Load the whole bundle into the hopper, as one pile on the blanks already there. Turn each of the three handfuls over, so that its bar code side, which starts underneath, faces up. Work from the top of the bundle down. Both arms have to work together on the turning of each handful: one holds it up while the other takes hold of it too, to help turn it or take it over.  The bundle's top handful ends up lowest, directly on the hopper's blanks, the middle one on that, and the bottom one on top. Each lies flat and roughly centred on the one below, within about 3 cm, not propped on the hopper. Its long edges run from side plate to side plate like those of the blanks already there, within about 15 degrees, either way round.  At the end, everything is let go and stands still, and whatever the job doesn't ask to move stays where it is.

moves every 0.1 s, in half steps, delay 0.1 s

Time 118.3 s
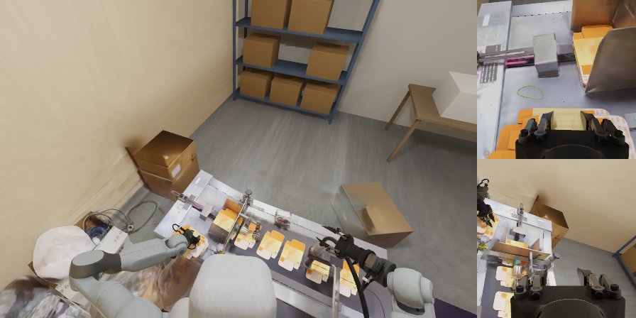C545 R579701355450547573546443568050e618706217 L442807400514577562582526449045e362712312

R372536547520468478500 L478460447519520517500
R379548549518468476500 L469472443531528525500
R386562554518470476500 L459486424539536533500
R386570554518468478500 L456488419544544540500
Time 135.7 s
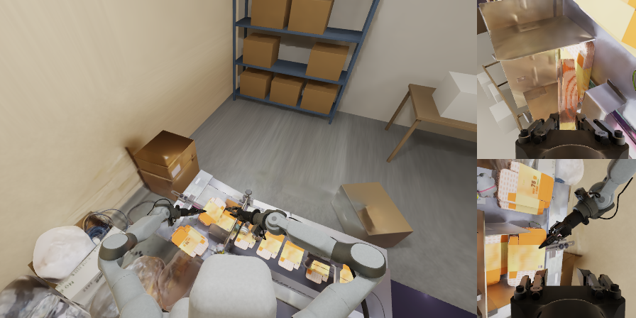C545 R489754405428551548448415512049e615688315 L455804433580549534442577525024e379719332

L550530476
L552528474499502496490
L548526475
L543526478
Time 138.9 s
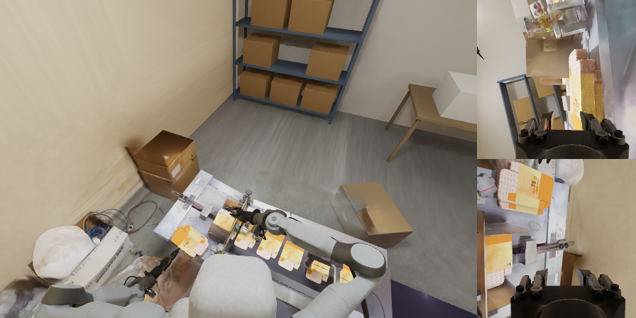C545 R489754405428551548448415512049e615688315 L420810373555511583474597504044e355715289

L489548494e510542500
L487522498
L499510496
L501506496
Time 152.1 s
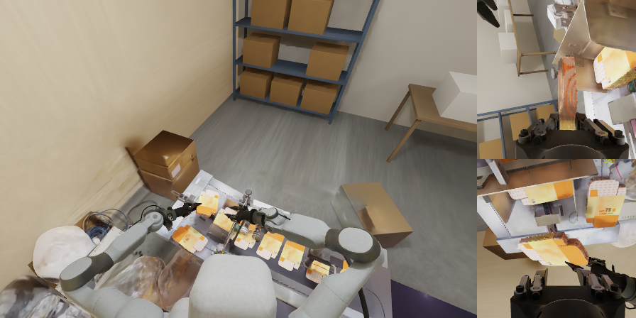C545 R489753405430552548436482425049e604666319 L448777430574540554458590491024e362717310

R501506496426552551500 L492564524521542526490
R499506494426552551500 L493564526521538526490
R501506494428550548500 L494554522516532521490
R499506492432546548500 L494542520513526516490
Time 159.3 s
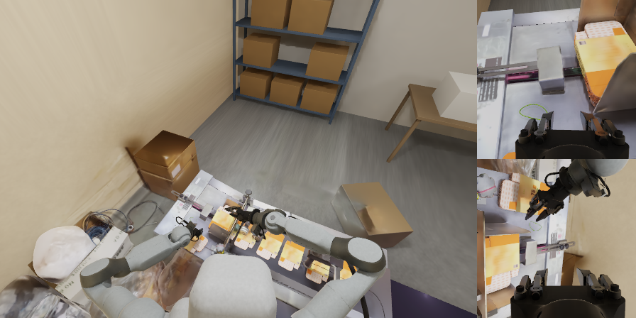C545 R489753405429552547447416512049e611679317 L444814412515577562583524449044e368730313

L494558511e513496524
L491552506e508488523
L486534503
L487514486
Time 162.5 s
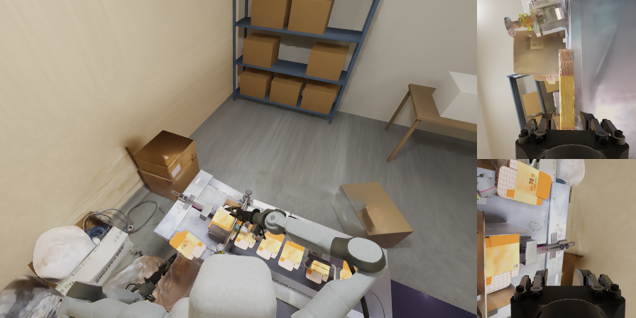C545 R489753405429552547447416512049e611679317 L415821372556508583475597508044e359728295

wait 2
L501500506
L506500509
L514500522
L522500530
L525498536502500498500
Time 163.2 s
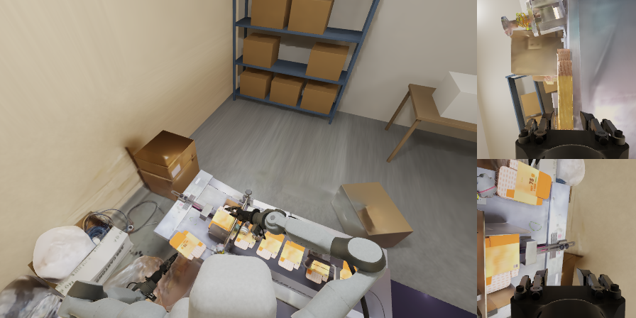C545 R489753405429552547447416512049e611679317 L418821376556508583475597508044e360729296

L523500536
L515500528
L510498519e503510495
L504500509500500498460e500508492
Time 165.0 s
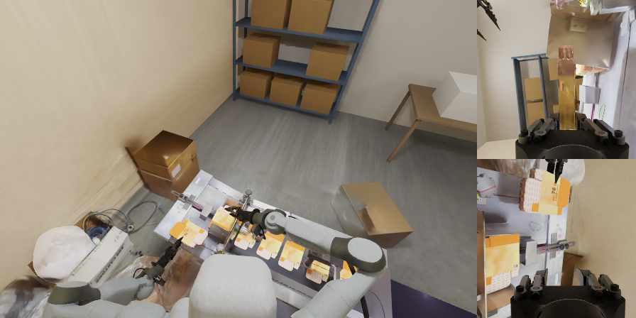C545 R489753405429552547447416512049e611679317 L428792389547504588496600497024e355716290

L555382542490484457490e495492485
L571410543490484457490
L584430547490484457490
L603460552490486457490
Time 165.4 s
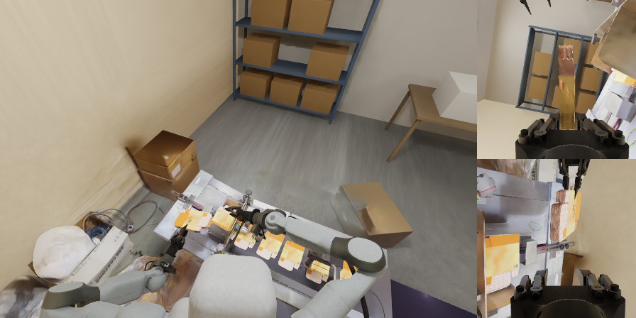C545 R489753405429552547447416512049e611679317 L441775400534501594530595489024e358721293

L609472557492484459490
L595484549494488467490
L575486541495490472490e548576540
L535492526497492484490e530548517
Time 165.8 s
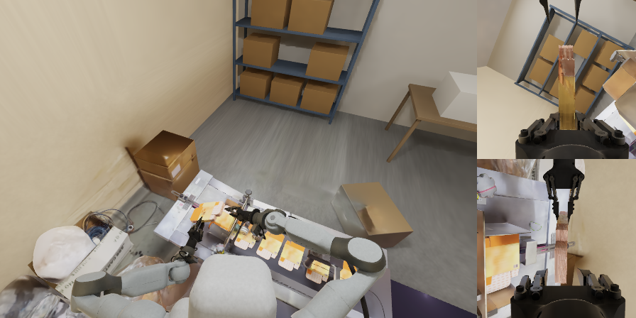C545 R489753405429552547447416512049e611679317 L458773408525500597550585487024e364733303

L521494512499496492490
L503496506
L503492504
L500492502
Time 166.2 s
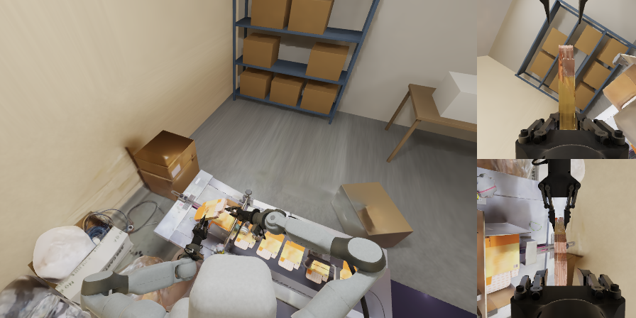C545 R489753405429552547447416512049e611679317 L459774409524500597552584487024e367738304

L500492502
L502492502
L502494502
L502496502
L500496502
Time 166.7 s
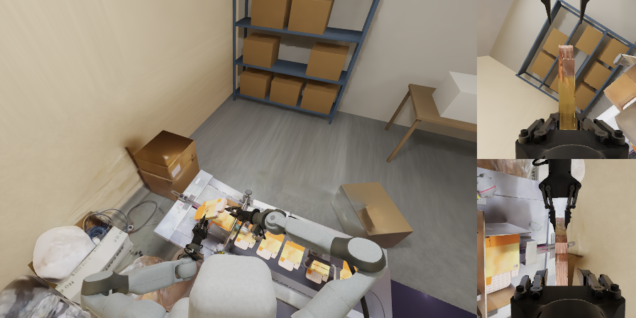C545 R489753405429552547447416512049e611679317 L459773409524500597552584487024e367738304

hold
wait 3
R493506505
R486512511
R467524520
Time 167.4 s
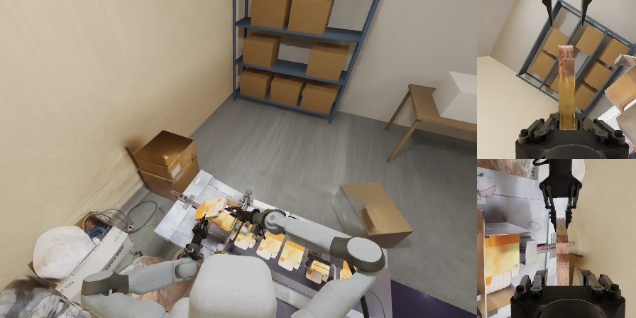C545 R488755406429552548447416513049e610680319 L459773410524500597552584487024e367738304

R452532527
R444540529498500502500
R442542529
R455534523
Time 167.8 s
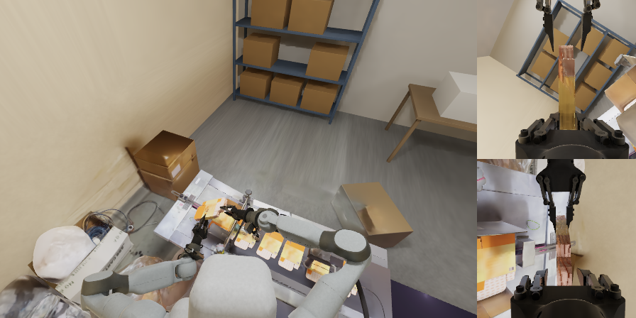C545 R478762412429551548448415513049e602682327 L459773410524500597552584487024e367738304

R468522514
R483508507500500500460
R492502501500500500460
R496498501500500500461
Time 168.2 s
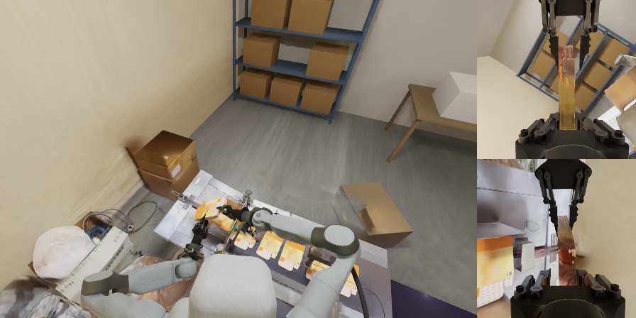C545 R475763414428551548448415513024e599684331 L460773409524500597552584487024e367738304

R500502500500500500477
R500502500500500500477
R500504500500500500477
L499498496500500500522
L499500492500500500522
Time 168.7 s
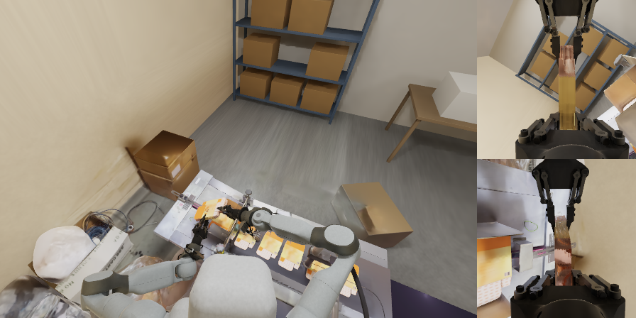C545 R475764414428551548448415513024e599684331 L459772409524499597552584488032e366737303

L494500469500500500520
L490506445500500500506
R500496502504498497490 L488510435496502501500
R503496504507494495490 L490512439494504503500
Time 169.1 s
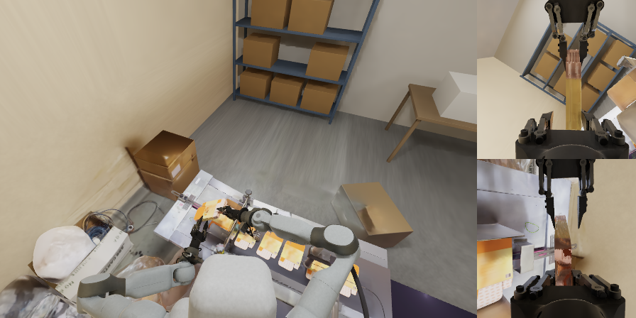C545 R476765413429552547447416512024e598683331 L457771401524498597552584489046e364734300

R500494502524484485490 L497506462491504504500
R496492503538474476490 L503506481487506507500
R496494499551462466490 L504496497487506509500
R495494497561454458490 L501492504487506509500
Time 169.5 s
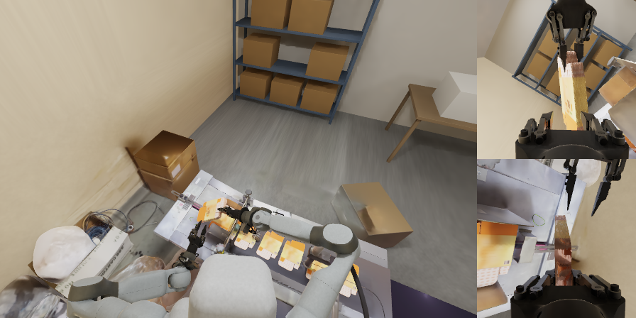C545 R476765413429552548433430475024e596679332 L457770398527506596548586481046e361729297

R496492501565452455490e478464504 L505492503485508507500
R496492501565452455490e476464504 L503492504485508509500
R496492501565452457490 L503490504487506509500
R498494500567452455490 L503490506487506509500
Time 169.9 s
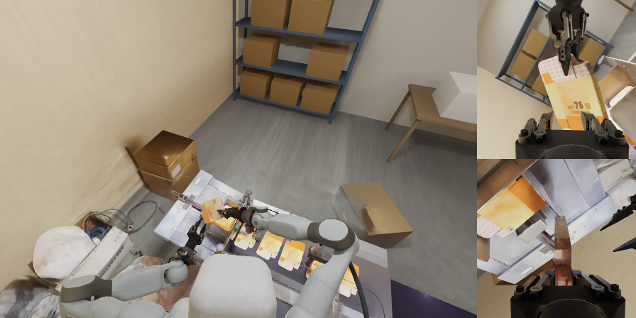C545 R476765413429552548435477428024e590671333 L457767399531516594542586471046e358723296

R498496500567452455490 L505492505485508509500
R498496498567452455490 L501490506485508509500
R498498498567452455490 L501490504485506509500
R498496498566452453490 L501490504487506509500
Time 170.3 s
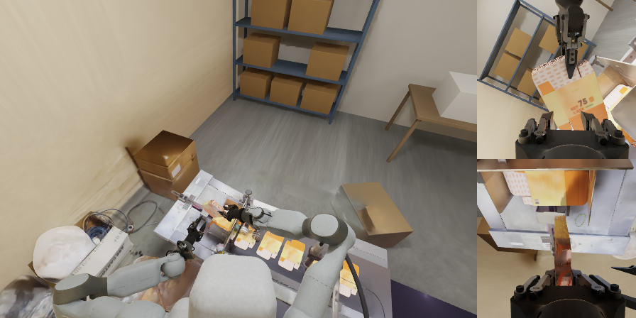C545 R477765414429551548460528413024e583663333 L457765401534526590536585462046e357719296

R498498498564452453490 L503490504487506509500
R498496498565450455490 L499492506485506509500
R498498500561454458490 L503492504487506509500
R500498502556460461490e471480499 L499492504489506508500
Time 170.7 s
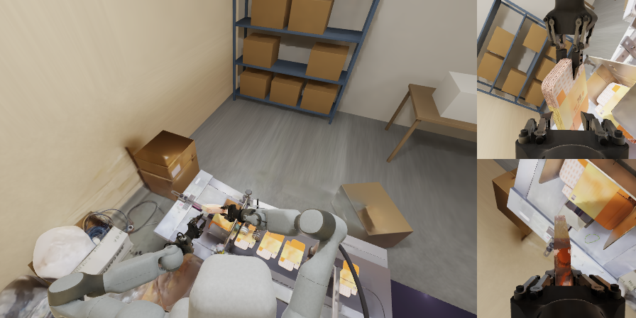C545 R477765414429552548505571430024e574656334 L458762402537535586529584454046e356716296

R498496500541472472490e493492497 L500498502491504506500
R496494501528482485490 L498498502494502503500
R496492501513492493490 L500508498
R498496502 L500510498
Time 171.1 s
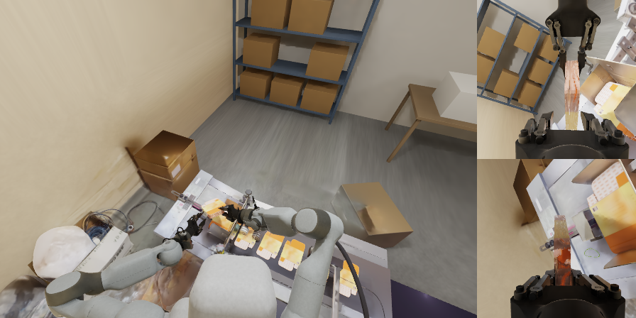C545 R477765414429552548525582449024e571654334 L459760403538538584526583451046e356714296

R498496502 L497512496
R498496500 L497512496
R500496500 L497512496
R500496500 L498510498
L498506498
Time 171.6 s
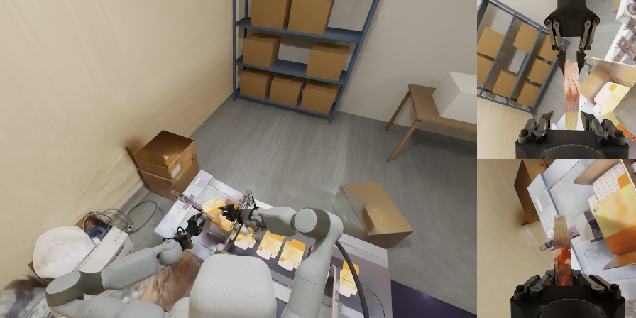C545 R477764414430552548525582449024e570653334 L458761402538539584526583450046e356714296

L500504498
hold
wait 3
L503504506
L506506511
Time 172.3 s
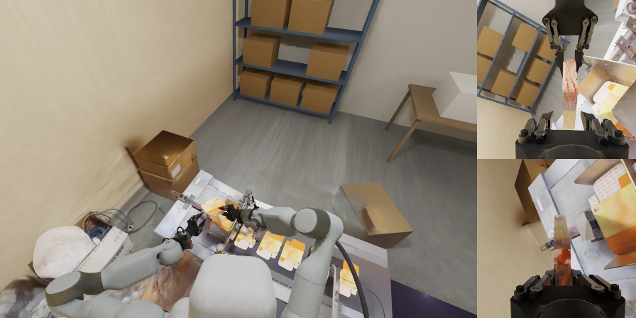C545 R477764414430552548525582449024e571654333 L459762403538539584526582450046e357715298

L511514524
Re525516501 L515518534498502500500
Re529518501 L516520540
L514516542502502500500
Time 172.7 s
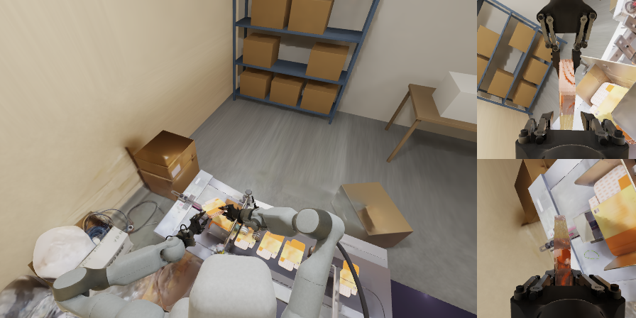C545 R477764414430552549525582449024e572654333 L462765409539540583526582448046e359718302

L512512532
L504510522
Re516512501 L502502512500502502460
Re516512501 L501498506500502500460
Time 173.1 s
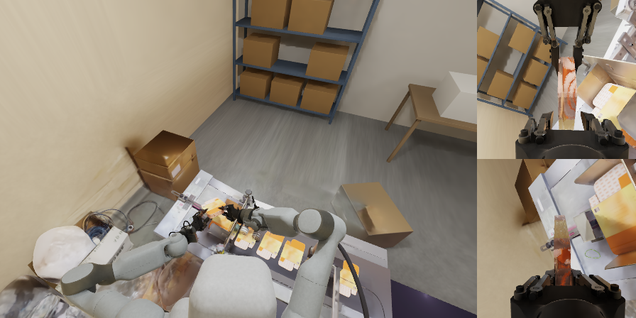C545 R477764414430552548525582449024e574655333 L463768412540541582525582448029e361720305

L501494504502500500465
L500496502502500500477
L500496502500500500477
L500496502500500500477
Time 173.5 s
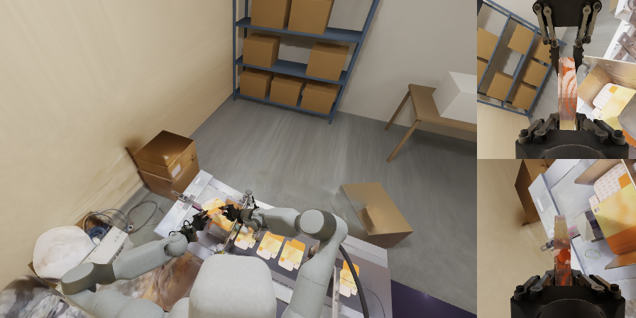C545 R477764414430552549525582449024e575656333 L463767412540540582525582448024e361720305

R502498498500498500527
R506496497500498500527
R526482485500500500523
R545472471500502498507
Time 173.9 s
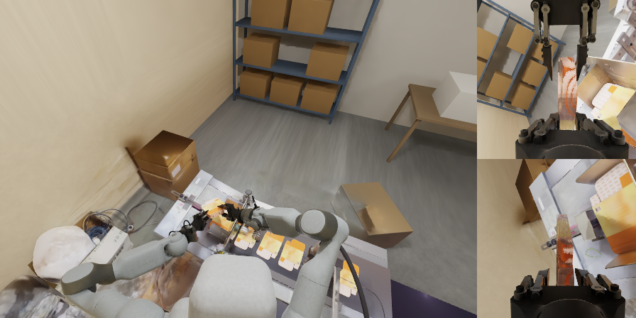C545 R479761412429551548525583450049e579654330 L463768412540541582525582448024e360719305

R560464462496504501500 L495498507505506503490
R564460461493506503500 L490498512507512507490
R550470474478516514500 L472504526511522516490
R532480486464528525500 L464506533516530521490
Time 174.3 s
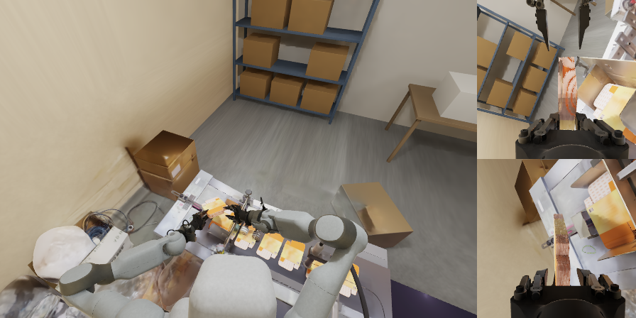C545 R489755406430552548515578439049e587651323 L462767415548538579512586451024e359717303

R515492493446540537500 L449508544521536525490
R503496495434548547500 L446512547522540528490
R502500498428552550500 L441512552522540530490
R502504498426552551500 L441510554524540528490
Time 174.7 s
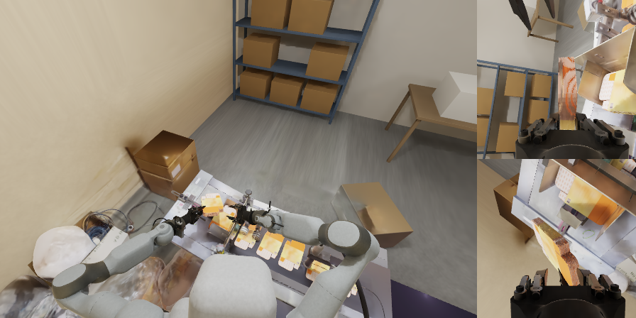C545 R490754405430552549474545415049e595655320 L455769422562537569484592465024e358715303

R500502498426552551500 L451516550524540528490
R502502498426552551500 L458524545522538528490
R500502498427552553500 L474536535521540526490
R500502498427554553500 L484546532523540526490
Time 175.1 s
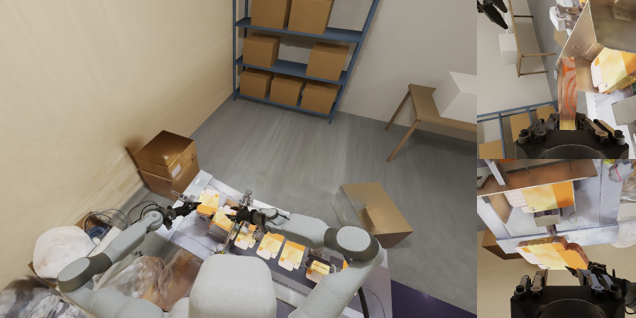C545 R489754405429552548433475430049e603665319 L449774429575541551455589494024e363716311

R502502498426554551500 L495556525521540526490
R499502494426552551500 L496558523521540526490
R499502496430550550500 L498548521516532521490
R499504496432548548500 L496538519513524516490
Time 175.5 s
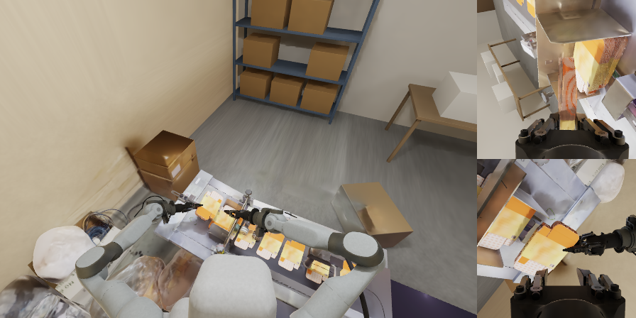C545 R489753405429551549433430476049e608672318 L450784432580548537443580518024e368718320

R499504494448536536500 L494520513508514511490
R497502494462526526500e515532495 L496510509503504506490
R499502496478514514500e509522496
R498500498491506508500 Le502482510
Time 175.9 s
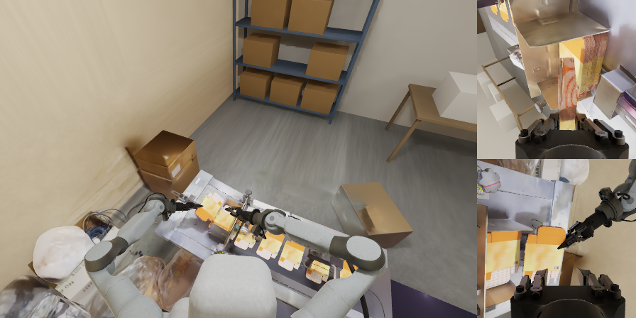C545 R489753405429552548447416512049e610677317 L449787433579551534441576525024e371718324

Le502482510
hold
hold
hold
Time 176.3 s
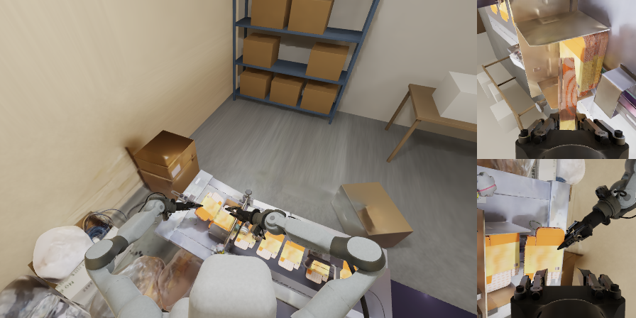C545 R489754405429552548447416512049e611678317 L450787434579550534441576525024e372717325

hold
hold
hold
hold
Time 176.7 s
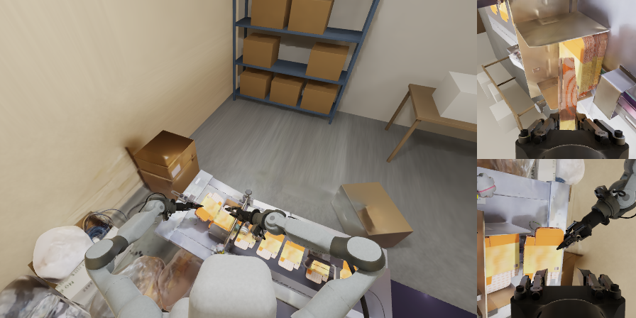C545 R489754405429551548448416513049e611678317 L450787433579550534441576525024e372717325

hold
hold
L504504499500502498490
L506508499
L512518498
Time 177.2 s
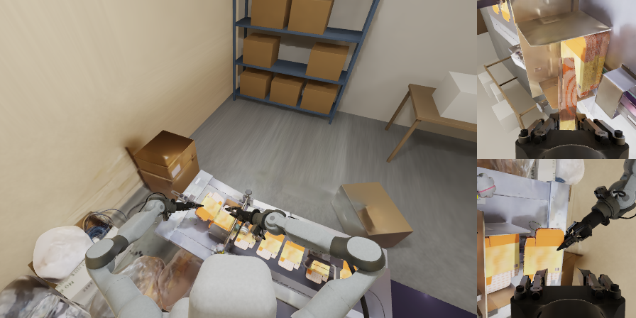C545 R489754405429551548448416513049e611678317 L451787434580549534442577526024e373717326

L515526495498502498490
L525526493e516498517
L526526495e514496518
L529526492498502498490
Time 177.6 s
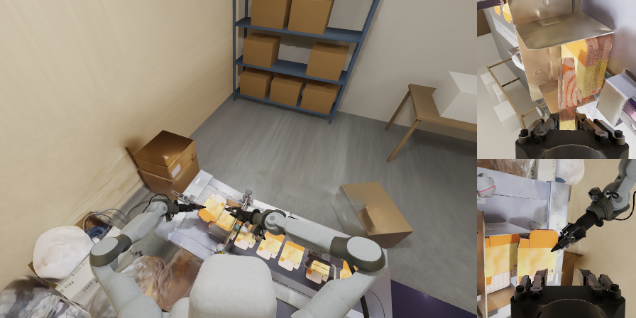C545 R489754405429551548448416513049e611678317 L454791433581549533443578525024e375718328

L535528489497502494490
L538538485496500489490
L537542481493500485490
L537540481493500487490
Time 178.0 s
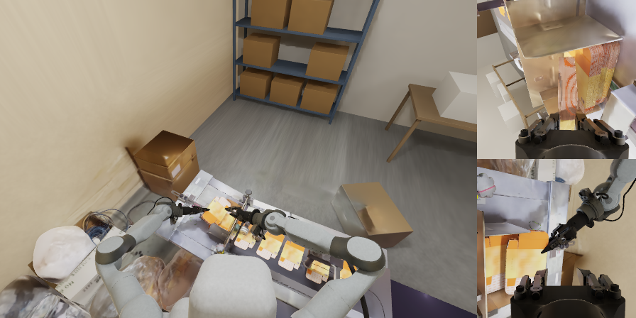C545 R489754405429551548448416513049e611678317 L463798430585543530450583523024e378722330

L531536482494500491490
L522530486497500494490e512510508
L520524488e509504506
L508516490498498500521
